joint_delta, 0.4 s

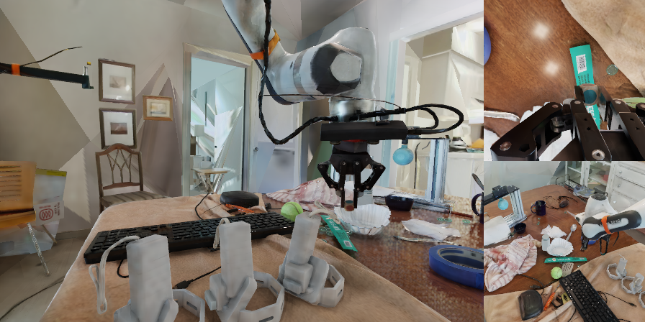R joints -14 36 1 -95 3 138 -45, 700 -156 107, 13 2 -99, -48 87 -5, 20. Camera 173 -392 228, 66 75 -7, 75 -66 3

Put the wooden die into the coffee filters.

R516612503657549536619481
